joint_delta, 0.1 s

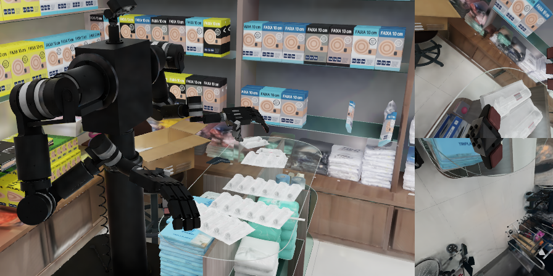R joints 101 -75 -120 -122 -56 71 37, 417 -420 111, 77 29 -56, 28 -95 -10, 117, tips -37 84 167, 68 210 227, 66 238 202, 64 257 170. L joints 92 64 99 112 54 -58 131, 384 635 38, 73 -11 -67, -11 -99 4, 117, tips -33 -92 162, 54 -219 212, 48 -244 186, 45 -261 153. Camera 995 -1610 873, -32 88 -34, 94 35 0

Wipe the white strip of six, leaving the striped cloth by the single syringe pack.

R569492589499752470327500t500500500m500500500r500500500 L509508513551510493526501t500500500i500500500m500500500r500500500
